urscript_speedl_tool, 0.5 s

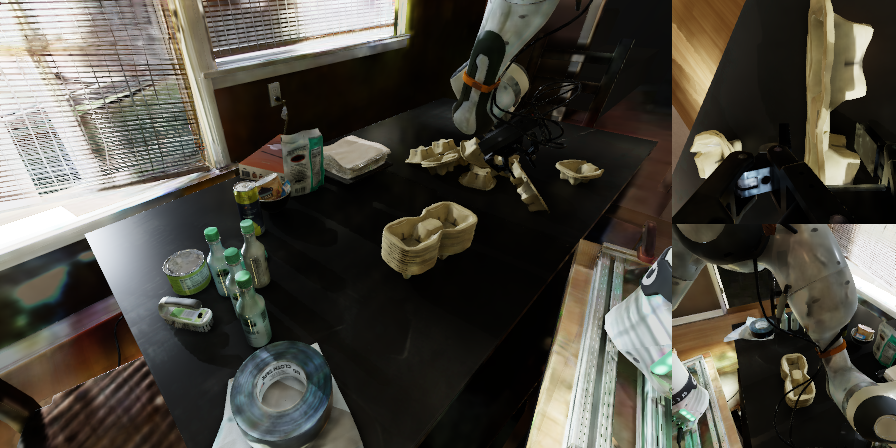R 518 447 859, 62 78 -11, -77 63 12, 52. Camera 540, -2 58 81, 100 4 0

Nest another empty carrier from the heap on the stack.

speedl(in_tool([0.000, 0.001, 0.073, -0.01, 0.01, 0.00]), a=5)
rq_move(104)
